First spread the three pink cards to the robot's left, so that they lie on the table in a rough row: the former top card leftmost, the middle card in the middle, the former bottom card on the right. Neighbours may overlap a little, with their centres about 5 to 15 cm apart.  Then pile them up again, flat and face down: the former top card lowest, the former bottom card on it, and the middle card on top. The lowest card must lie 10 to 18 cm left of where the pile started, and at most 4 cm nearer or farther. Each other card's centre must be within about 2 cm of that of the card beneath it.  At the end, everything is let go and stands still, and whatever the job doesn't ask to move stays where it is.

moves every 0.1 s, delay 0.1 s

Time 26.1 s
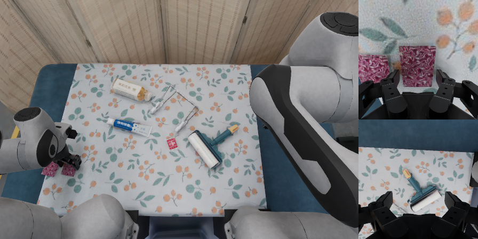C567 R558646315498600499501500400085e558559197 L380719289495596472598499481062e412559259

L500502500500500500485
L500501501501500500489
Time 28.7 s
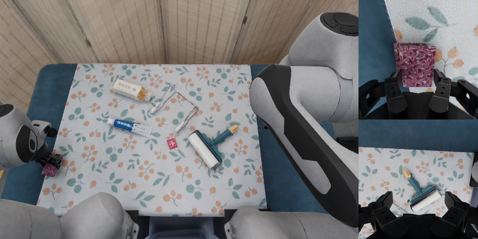C567 R558646315498600499501500400085e558559197 L363714289495596472598499480052e410559257

L494504500
L495505500
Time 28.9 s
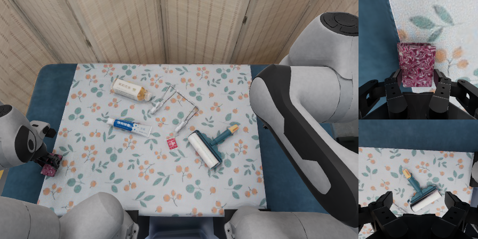C567 R558646315498600499501500400085e558559197 L362715289495596472598499480052e409559258

L496507500
L497509500
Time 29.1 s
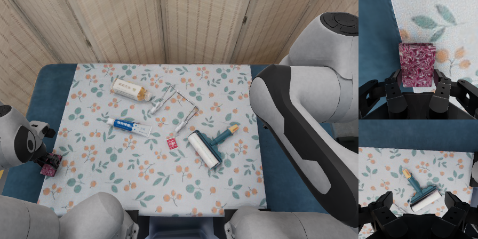C567 R558646315498600499501500400085e558559197 L361716289495596472598499480052e408560258

L497506500
L498502500
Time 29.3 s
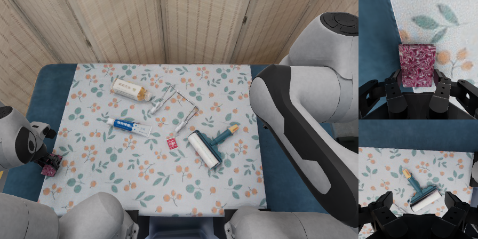C567 R558646315498600499501500400085e558559197 L361717289495596472598499480052e407561259

hold
hold
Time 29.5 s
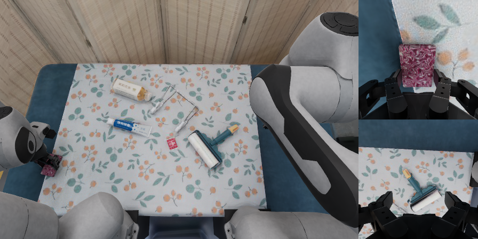C567 R558646315498600499501500400085e558559197 L361718289495596472598499480052e407561260

hold
L499501500500501501514
L499501500500501500509
